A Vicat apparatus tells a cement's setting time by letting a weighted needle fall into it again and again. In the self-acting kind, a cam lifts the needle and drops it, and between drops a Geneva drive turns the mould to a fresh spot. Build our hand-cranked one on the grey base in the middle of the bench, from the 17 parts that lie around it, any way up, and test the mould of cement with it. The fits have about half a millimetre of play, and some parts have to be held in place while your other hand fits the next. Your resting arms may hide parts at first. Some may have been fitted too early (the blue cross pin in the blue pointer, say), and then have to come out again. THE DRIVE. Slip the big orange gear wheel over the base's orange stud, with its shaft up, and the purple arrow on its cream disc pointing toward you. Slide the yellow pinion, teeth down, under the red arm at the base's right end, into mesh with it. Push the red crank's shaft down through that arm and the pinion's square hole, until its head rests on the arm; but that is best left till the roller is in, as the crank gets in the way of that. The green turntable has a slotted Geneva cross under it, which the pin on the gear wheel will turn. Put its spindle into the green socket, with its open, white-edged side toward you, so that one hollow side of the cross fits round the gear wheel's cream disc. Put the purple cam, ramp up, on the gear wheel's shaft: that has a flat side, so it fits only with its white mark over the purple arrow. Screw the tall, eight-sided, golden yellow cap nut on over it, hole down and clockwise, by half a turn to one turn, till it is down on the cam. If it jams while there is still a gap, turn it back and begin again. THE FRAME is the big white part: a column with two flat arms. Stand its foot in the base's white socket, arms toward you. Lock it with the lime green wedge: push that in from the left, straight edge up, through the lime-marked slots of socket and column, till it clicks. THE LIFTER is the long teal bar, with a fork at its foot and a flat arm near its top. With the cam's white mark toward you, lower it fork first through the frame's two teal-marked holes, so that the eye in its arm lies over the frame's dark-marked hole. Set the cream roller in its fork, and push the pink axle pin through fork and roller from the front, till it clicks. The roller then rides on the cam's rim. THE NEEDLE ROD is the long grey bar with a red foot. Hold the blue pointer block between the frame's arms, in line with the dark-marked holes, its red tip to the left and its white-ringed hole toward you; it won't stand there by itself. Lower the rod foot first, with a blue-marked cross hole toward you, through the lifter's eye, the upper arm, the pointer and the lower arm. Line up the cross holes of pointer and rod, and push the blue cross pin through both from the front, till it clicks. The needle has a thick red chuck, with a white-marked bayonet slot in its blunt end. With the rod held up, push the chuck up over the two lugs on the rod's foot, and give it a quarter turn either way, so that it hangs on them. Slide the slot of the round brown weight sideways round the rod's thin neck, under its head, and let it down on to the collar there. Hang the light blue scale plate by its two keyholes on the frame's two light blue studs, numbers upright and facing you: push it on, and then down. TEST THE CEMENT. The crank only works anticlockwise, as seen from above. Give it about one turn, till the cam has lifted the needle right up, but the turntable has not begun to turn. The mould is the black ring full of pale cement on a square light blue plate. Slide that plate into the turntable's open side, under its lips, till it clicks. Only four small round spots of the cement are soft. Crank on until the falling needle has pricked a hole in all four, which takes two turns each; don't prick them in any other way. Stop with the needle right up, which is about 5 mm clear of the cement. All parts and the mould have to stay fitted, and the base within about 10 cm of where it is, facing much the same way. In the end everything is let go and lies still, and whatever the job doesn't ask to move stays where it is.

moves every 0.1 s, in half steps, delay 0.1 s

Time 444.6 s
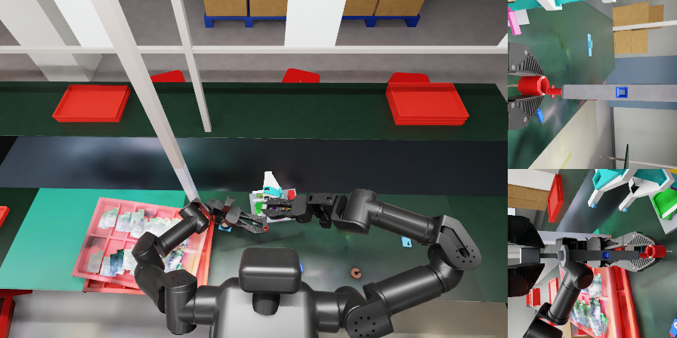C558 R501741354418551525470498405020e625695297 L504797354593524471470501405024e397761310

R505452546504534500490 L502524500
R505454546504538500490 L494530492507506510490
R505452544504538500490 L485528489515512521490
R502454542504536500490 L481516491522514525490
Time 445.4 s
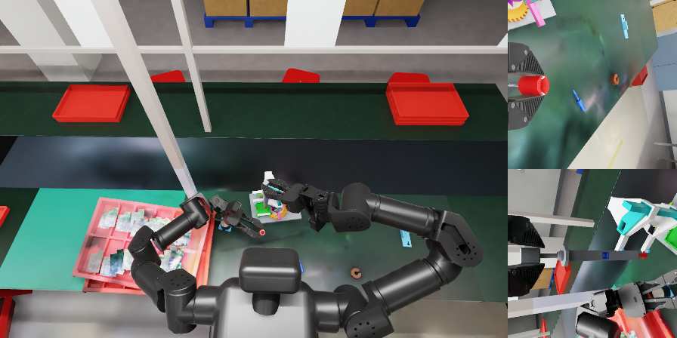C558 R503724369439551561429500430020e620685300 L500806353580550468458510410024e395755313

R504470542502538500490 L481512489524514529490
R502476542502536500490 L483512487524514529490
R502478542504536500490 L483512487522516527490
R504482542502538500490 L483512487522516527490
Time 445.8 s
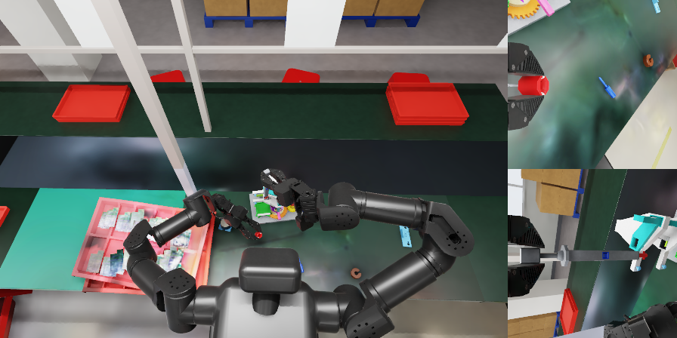C558 R504719378459550576412500452020e613678305 L496809351565571472447515417024e393750315

R502486542502538500490 L481514489524514529490
R502486542502536500490 L481514485524516529490e502494506
R502488540502536500490 L483512485522516527490e504498508
R502492526502522500490 L487512485522514525490
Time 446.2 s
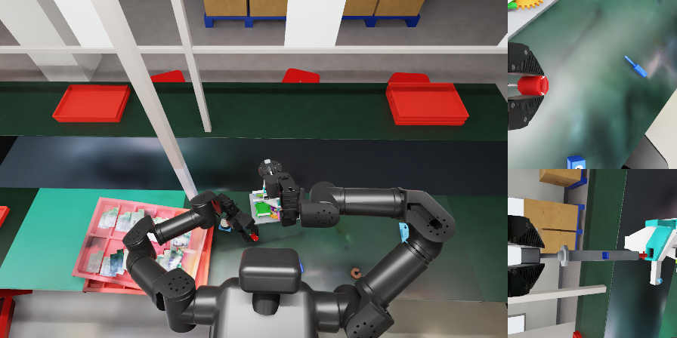C558 R505715387484549586402500482020e602672313 L490813350542589482434516427024e393747318

R498500508 L483514485522514527490
R506500504 L485514483522516529490
R506498504 L485514485522516529490
R506498504 L485514483522516527490
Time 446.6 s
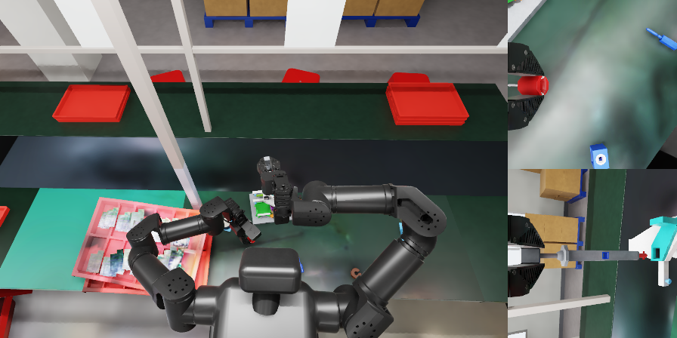C558 R504715389489548587401500487020e598671315 L487816349522597495424514436024e395746320

R504498504 L483514485522514527490
R502500502 L485514483520514527490
R502500502 L487512485515512521490
L489510487511510517490
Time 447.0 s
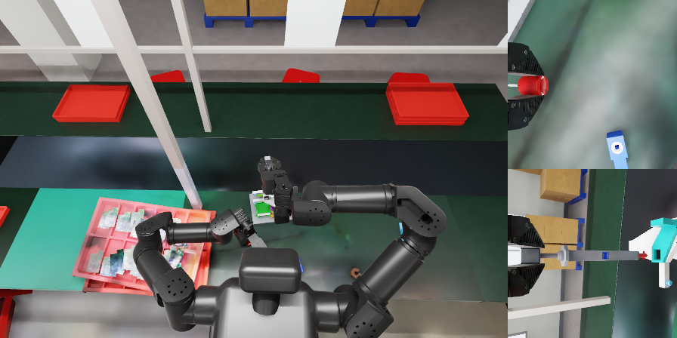C558 R505715389489548587401500488020e598671315 L483819347503599510416508446024e400746324

L487510491511508517490
L489510491513508517490
L489510489513508517490
L491508488509508514490e521480523
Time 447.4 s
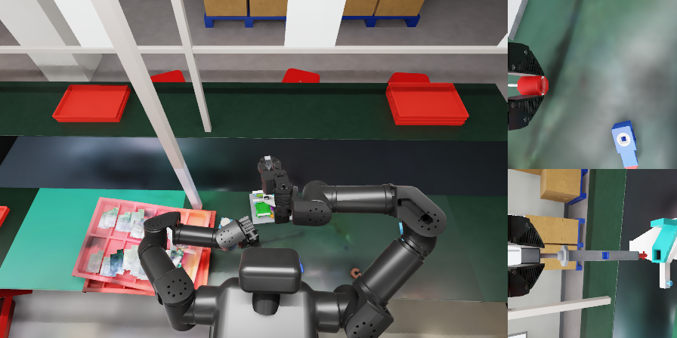C558 R505715390490548587401500488020e598671315 L481821347491597520413503451024e404746327

L495506490502504506490e511478517
hold
hold
hold
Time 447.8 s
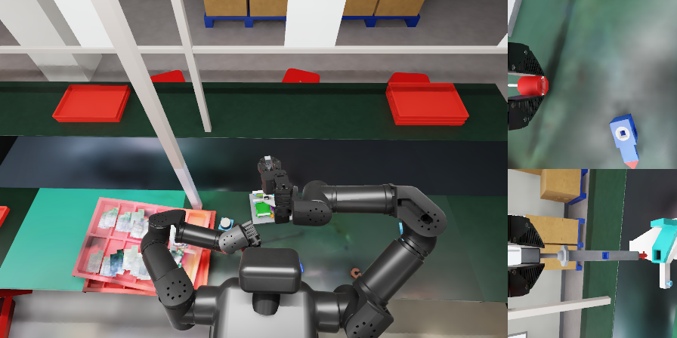C558 R505715390490548587401500488020e598671315 L480822346488596523412500453024e406744330

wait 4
L500508500
L500516498
L498516498
L498514498e506488508
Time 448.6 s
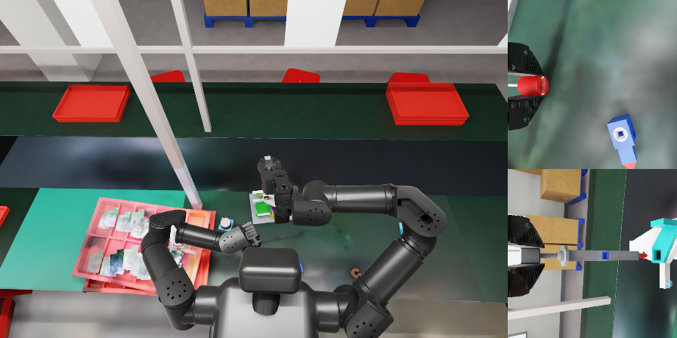C558 R505715390490548587401500488020e598671315 L480823345488597523412500453024e407744330

L498514500e507486512
L496512502
L496510500
L498510500
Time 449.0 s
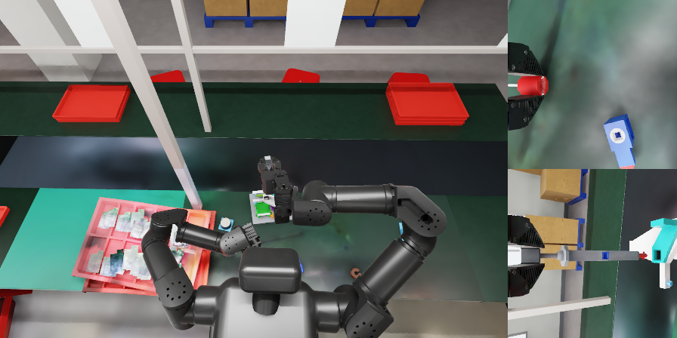C558 R505715390490548587401500488020e598671315 L480826345488597523412500453024e408743331

L498514500
L500510500e506492506
L500504500e506490508
L498498504
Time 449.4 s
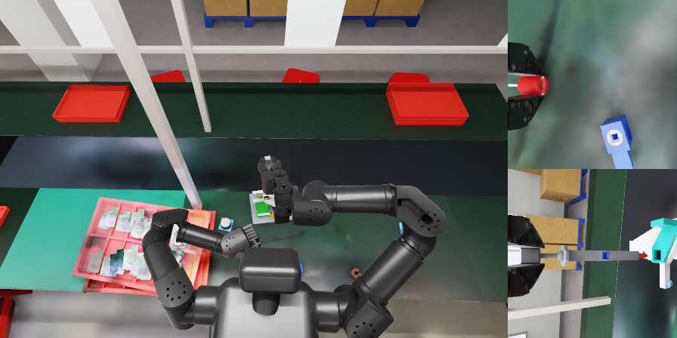C558 R505715390490548587401500488020e598671315 L480828345488597523412500453024e408743331

hold
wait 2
L500502500498500500514
L500502500498500500514
L500498504500500500512
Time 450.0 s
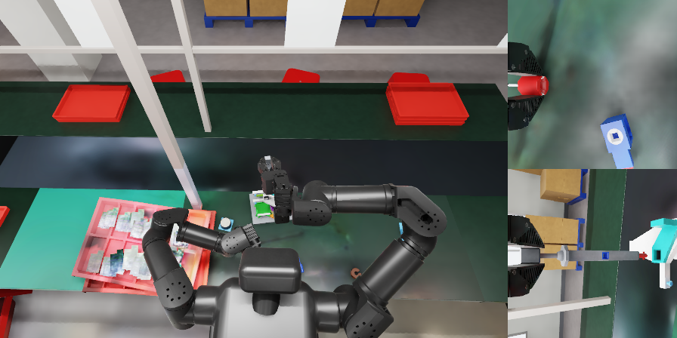C558 R505715390490548587401500488020e598671315 L480828344488597522412500453024e408742332

L500498502500500500506
hold
hold
hold
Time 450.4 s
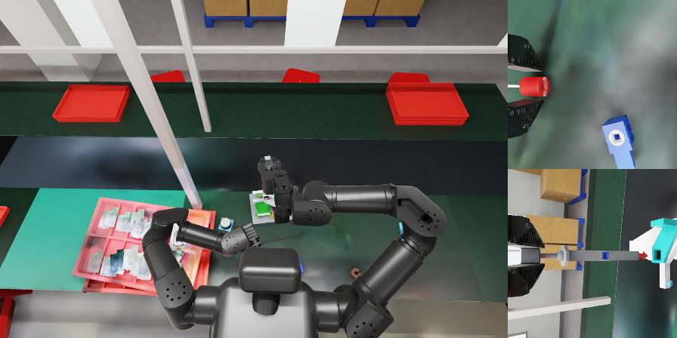C558 R505715390490548587401500488020e598671315 L480828345488597522412500453036e408742332

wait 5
L500492498
L502482496
L507458488
L511438483500498496500
L511454479499486486500
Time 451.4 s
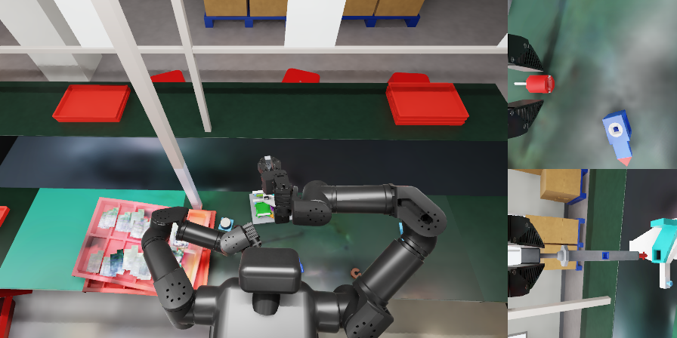C558 R505715390490548587401500488020e598671315 L479824344487597522412499453037e408740332

L505478478499474478500e475494489
L502492470497470476500e471502482
L500492472497472478500
L502496470497472478500
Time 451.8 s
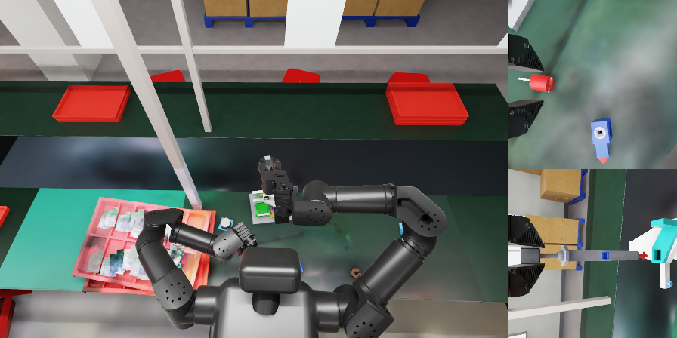C558 R505715390490548587401500488020e598671315 L481817339498598519423511437037e403739329

L502494472497472476500
L502494470497472476496
L500494470495470476500
L500496468495472476500
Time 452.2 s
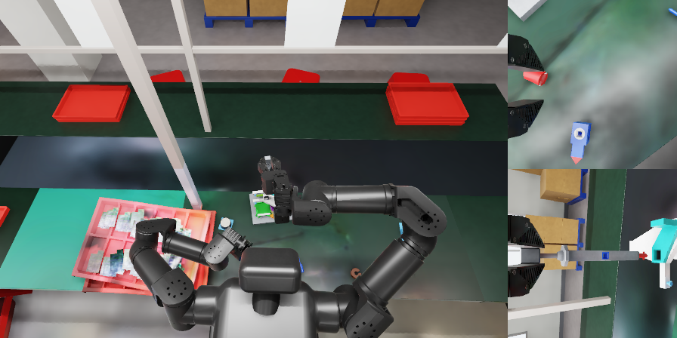C558 R505715390490548587401500488020e598671315 L480816335510598519441521422035e396745321

L498496468497472476500
L498498466497470476500
L498498466495470476500e465544416
L496498466495472476500e464544404
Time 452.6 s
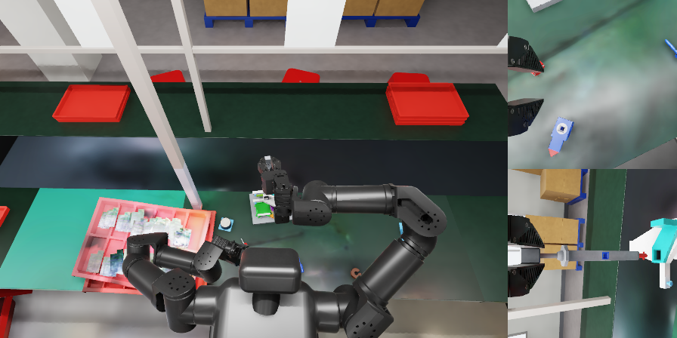C558 R505715390490548587401500488020e598671315 L480815330522595521463528411034e389751309

L494502464495470476500
L494500464495470476500
L494498466495470476500
L492498468495470476500
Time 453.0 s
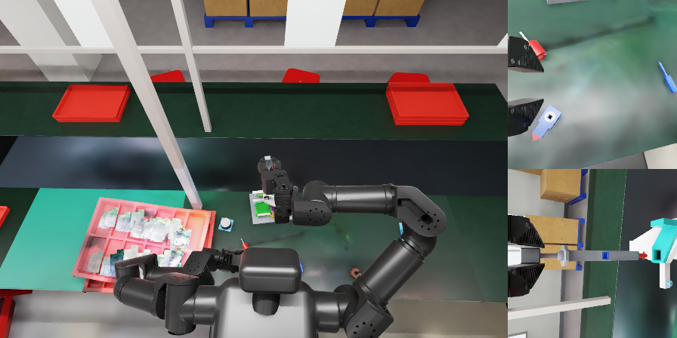C558 R505715390490548587401500488020e598671315 L479815324534591524488530405034e382757289

L490500467495470476500
L486502469497468476500
L482504467495468476500
L480506463493466476500e510454327
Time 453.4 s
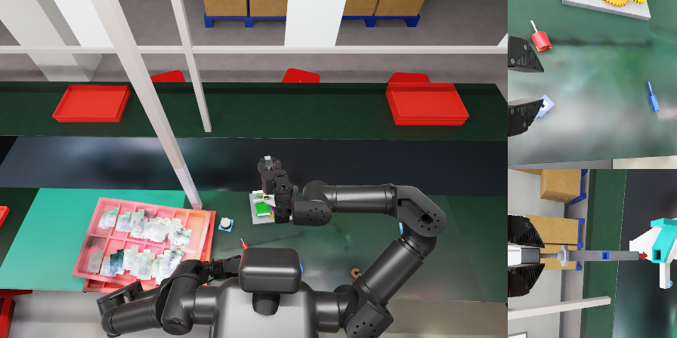C558 R505715390490548587401500488020e598671315 L478814318544585530513528405034e379755262

L476508465495464478500e526442330
L474512461493466480500
L476512463493468480500
L478510467493468480500
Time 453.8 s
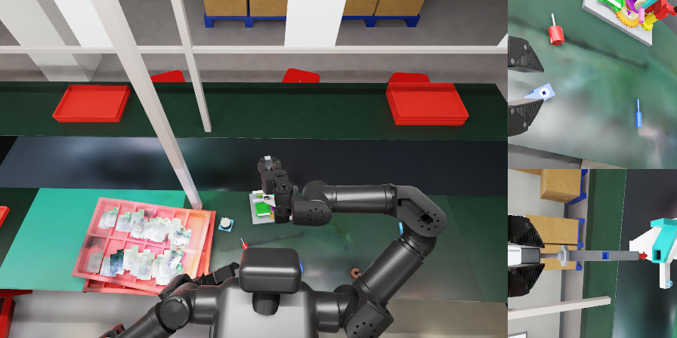C558 R505715390490548587401500488020e598671315 L476814312551577539539520410034e384745231

L480510465493470480500
L482510469495472482500
L482510473495476484500
L487508477495480486500
